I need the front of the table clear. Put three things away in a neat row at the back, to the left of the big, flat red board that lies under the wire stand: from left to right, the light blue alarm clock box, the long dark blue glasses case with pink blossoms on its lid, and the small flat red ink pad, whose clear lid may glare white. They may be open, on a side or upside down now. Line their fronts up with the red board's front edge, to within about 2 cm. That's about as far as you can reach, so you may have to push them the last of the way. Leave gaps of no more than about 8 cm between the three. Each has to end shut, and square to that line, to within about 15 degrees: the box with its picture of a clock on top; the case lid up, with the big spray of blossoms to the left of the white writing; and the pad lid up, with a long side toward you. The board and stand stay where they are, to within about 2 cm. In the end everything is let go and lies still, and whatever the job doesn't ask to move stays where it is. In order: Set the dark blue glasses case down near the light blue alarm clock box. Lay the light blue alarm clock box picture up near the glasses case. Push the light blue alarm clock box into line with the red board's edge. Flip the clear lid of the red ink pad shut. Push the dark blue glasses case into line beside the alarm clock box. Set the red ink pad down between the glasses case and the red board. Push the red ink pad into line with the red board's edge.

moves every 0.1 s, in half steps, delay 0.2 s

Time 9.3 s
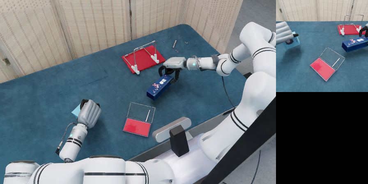C552 R539712436460578451422500563049e606615398 L443706383466582545558480579082e431638290

R429488482497508503490 L451494517494480471490
R454494483497506503490 L470496510497488482490
R454498481496506501490 L470498510496488485490
R440496483498508501490 L464500514493482475490
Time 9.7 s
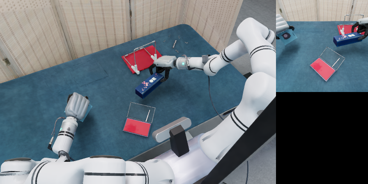C552 R527709434458577453426500567049e601613399 L434704386476589539543473586082e430635291

R445494482 L468496513498486484490
R447494481499504502490 L472498510497488482490
R440496483500506500490 L462500512495484474490
R447494481 L466496511496486485490
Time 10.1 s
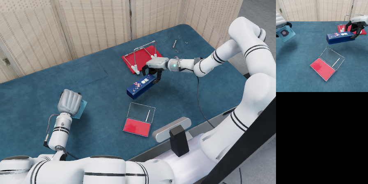C552 R518709432456578455429500571049e594613399 L429704389488593535530470591082e429633291

R449500479498504501490 L470500510495486483490
R440504479500508500490 L468504513495484472490
R448500477 L470500510498488484490
R452506476498504501490 L472504510496486485490
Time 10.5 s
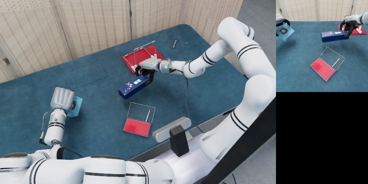C552 R506708429453577457433500574049e584613399 L422704391500595531514469594082e429632293

R444510476500508500490 L468510513495482474490
R452504476 L473504509497488482490
R452506476500502500490 L475506507495488483490
R442510478500506500490 L470510510493482475490
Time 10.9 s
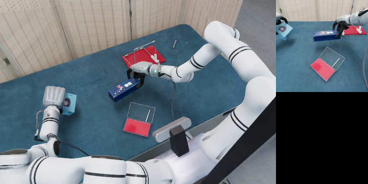C552 R497709424452577458435501576049e573614397 L416705393509595529501470596082e429631294

R452506476 L470504510497486482490
R453508473500504500490 L475506509497488482490
R444510478502508499490 L472512510493484475490
R452506476 L477506508495488483490
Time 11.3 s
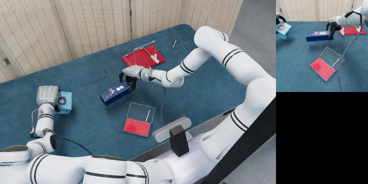C552 R488711422450577460439501579049e564617394 L411706395522594528487474596082e429630296

R456514475500502500490 L479508508497486482490
R446520477500506500490 L477514508495480472490
R434526464 L473516509494478469490
R443530466498502501490 L480516510494480471490
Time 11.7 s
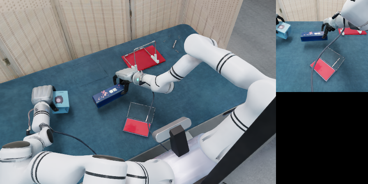C552 R477713417448577463442500581049e555620388 L406708397534590528471481594082e430630299

R465522476 L486512504495488483490
R470518479500502500490 L490510503498490484490
R471518483 L486510504498490484490
R470518479 L488510503496492486490
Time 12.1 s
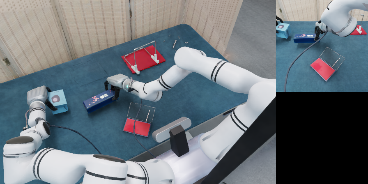C552 R469717413447577464443500582049e548626381 L403710399546584531458489590082e431630302

R477516483500502500490 L492508502495492489490
R485508492 L494506502497496495490
R487508491 L495504503500496494490
R488508493 L494504502498496494490
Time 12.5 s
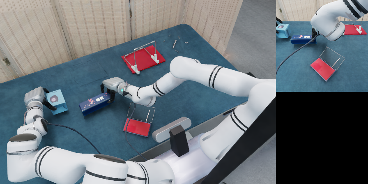C552 R464720410447577464444500583049e545631376 L401712400551580532453495588082e432631304

R487508491 L496506499497496495490
R487508491 L494504502498496494490
R488506493500502500490 L494504500498494494490
R489508491 L494504500498496494490
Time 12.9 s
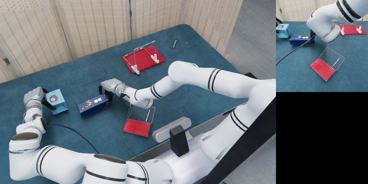C552 R462721410447577465445500583049e543633374 L401712400554578533450498587082e432631305

R492506492 L499502502500496494490
R497504495 L495504497
hold
hold
